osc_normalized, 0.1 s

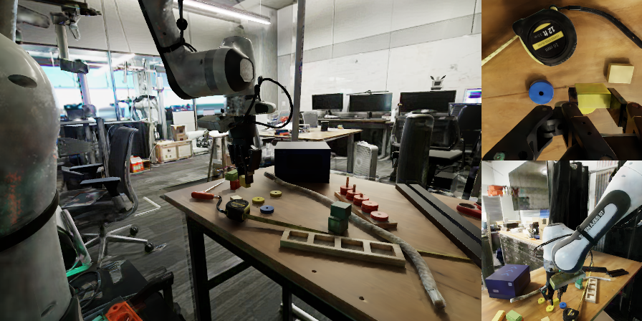R 482 194 84, 3 0 -100, 18 98 0, 31. Camera 46 -297 280, 64 74 -22, 75 -66 -3

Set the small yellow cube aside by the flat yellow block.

[0.011, 0.056, -0.039, 0.000, 0.001, -0.006, 1.00]
